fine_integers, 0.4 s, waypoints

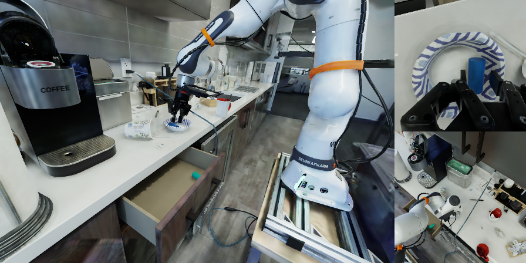R 576 58 51, 4 25 -97, 23 94 25, 41. Camera 103 649 334, 46 -79 -41, -84 -53 7
57626,5755,5134,3745,30793,3979,4099

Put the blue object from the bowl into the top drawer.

58640,6471,2230,3826,30675,4016,103
